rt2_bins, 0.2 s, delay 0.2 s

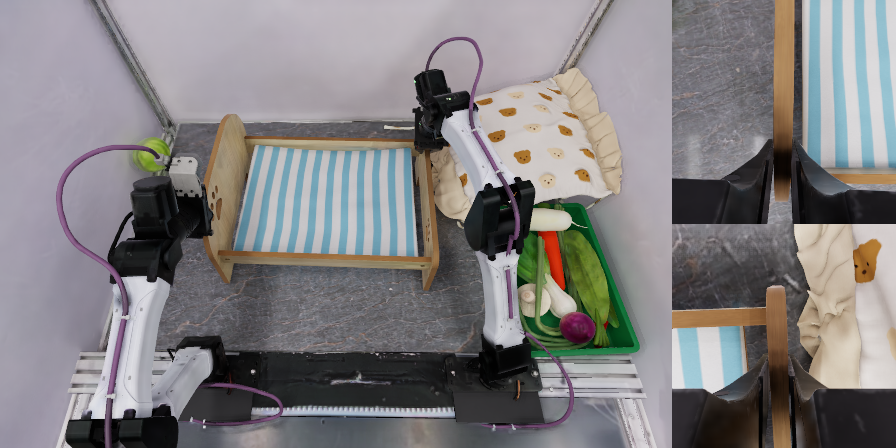R 529 -189 137, 52 -6 -85, -6 -100 3, 13. L 272 304 240, 82 -4 -57, -5 -100 0, 12. Camera -161 9 949, 50 3 -87, 1 -100 -3

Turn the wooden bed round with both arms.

0 128 128 119 129 128 129 255 128 128 119 128 128 127 255
